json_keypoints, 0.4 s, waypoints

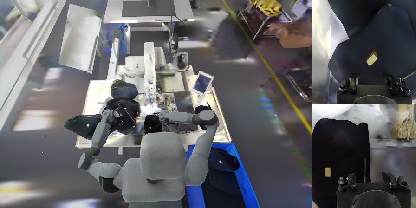R 485 -87 50, 13 5 -99, 7 -100 -5, 65. L 535 279 105, 26 -16 -95, 96 14 24, 60. Camera -88 -12 1439, 51 -2 -86, -4 -100 0
{"right": {"points": [469.8, -93.3, 168.7, 482.2, -44.7, 51.8, 487.7, -129.0, 47.9]}, "left": {"points": [503.9, 297.9, 218.8, 573.8, 284.4, 114.2, 497.0, 273.0, 95.0]}}

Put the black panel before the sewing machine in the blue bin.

{"right": {"points": [468.3, -95.1, 146.0, 480.4, -46.3, 29.2, 486.4, -129.7, 25.0]}, "left": {"points": [501.2, 297.5, 193.1, 570.2, 283.8, 88.2, 494.5, 272.8, 69.4]}}
